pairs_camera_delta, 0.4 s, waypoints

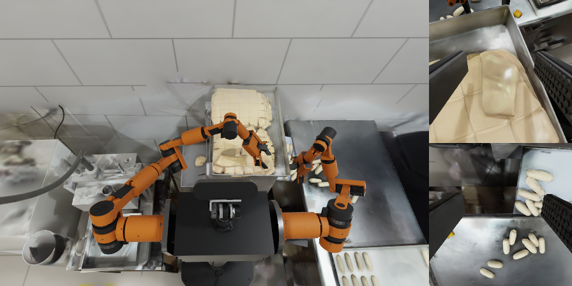R 406 162 1224, -3 46 89, -3 -89 46, 72. L 250 85 1125, 58 56 60, -30 83 -48, 65. Camera 1492, 1 -50 -87

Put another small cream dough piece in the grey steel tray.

R: position x=+2 y=+1 z=+0 rotation rx=+0.0 ry=-0.1 rz=+0.0 | L: position x=-2 y=+3 z=+5 rotation rx=+0.2 ry=+0.1 rz=-0.2 grip=+1
